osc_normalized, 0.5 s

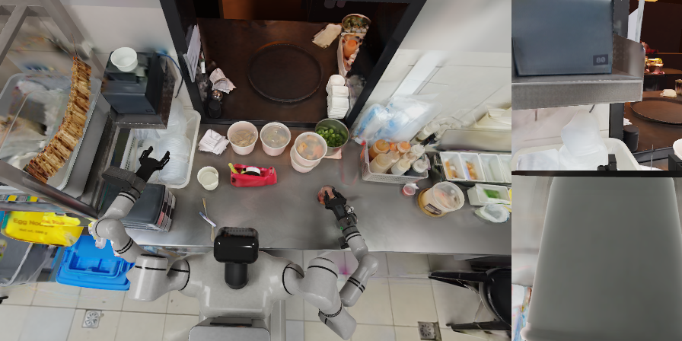R 356 -364 89, 92 25 -31, -29 95 -8, 25. L 429 323 264, 94 -26 -23, -26 -97 2, 62. Camera -35 -42 1185, 40 0 -92, 3 -100 2

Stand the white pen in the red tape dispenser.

[-0.069, -0.023, 0.241, -0.012, 0.018, -0.007, -1.00, -0.188, -0.136, -0.122, 0.183, 0.052, -0.302, 0.20]
